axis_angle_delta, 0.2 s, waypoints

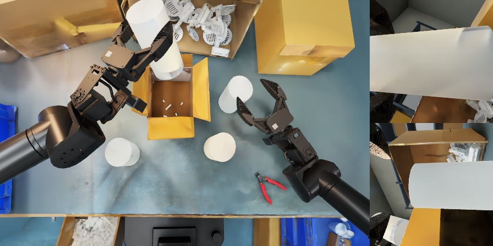R 529 -223 228, 79 61 5, -61 80 0, 92. L 639 44 399, 85 -53 -1, 47 77 -43, 88. Camera 308 1 871, 16 -5 -99, 0 -100 5

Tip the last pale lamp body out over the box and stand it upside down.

right position: 0.0 0.0 0.0; gripper: 9.2
left position: -1.0 -1.5 0.3; rotation: 0.78 -0.62 -0.08 6.3; gripper: 7.7
